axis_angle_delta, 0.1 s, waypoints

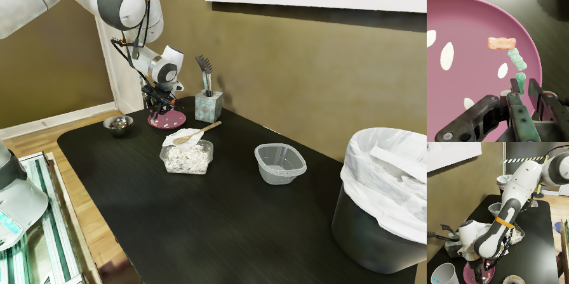R 542 395 27, -22 28 -93, -57 74 36, 18. Camera 137 -496 519, 56 61 -56, 76 -65 5

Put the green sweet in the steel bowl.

position: 0.1 0.3 -0.8; rotation: 0.55 -0.76 -0.34 1.4; gripper: 1.8
